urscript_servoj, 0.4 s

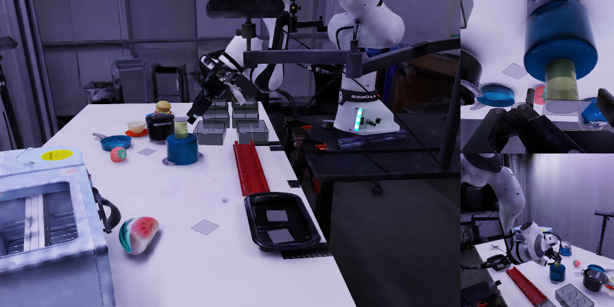R joints 39 31 -40 -144 -29 214 37, 579 58 146, 62 6 -78, -10 100 0, 71. Camera 500 1313 534, -4 -92 -38, -100 5 0
servoj([0.6755, 0.5459, -0.6930, -2.5135, -0.5146, 3.7364, 0.6377])
rq_move(51)

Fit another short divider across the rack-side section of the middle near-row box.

servoj([0.6755, 0.5459, -0.6917, -2.5135, -0.5136, 3.7365, 0.6377])
rq_move(152)
